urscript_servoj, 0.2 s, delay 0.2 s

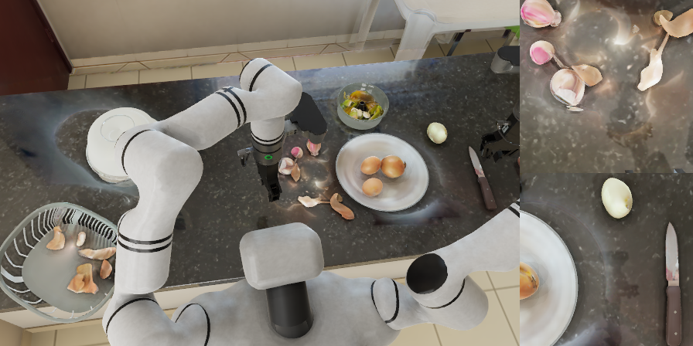R joints 65 21 -142 -45 -64 -111 171, 273 -478 163, 0 -1 -100, -12 -99 1, 20. L joints 40 69 11 63 21 80 -155, 292 -7 102, 2 -2 -100, -97 -23 -2, 38. Camera -137 69 883, 52 -7 -85, -13 -99 0
servoj([1.1348, 0.3670, -2.4779, -0.7922, -1.1157, -1.9452, 2.9931]) # right
rq_move(173) # right
servoj([0.6966, 1.2034, 0.1888, 1.0986, 0.3747, 1.3992, -2.6994]) # left
rq_move(97) # left

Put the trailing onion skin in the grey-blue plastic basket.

rq_move(172) # right
servoj([0.6796, 1.4012, 0.1435, 0.8103, 0.3634, 1.5202, -2.6195]) # left
rq_move(99) # left
